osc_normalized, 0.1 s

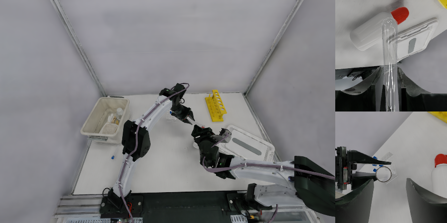R 302 -89 190, 98 -18 -8, -18 -68 -71, 45. L 379 -54 157, 9 -47 -88, 67 -62 40, 17. Camera -76 73 802, 63 0 -77, -2 -100 -2

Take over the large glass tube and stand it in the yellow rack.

[0.028, 0.001, -0.012, 0.002, 0.003, -0.004, -0.04, 0.000, 0.000, 0.000, 0.000, 0.000, 0.000, 1.00]
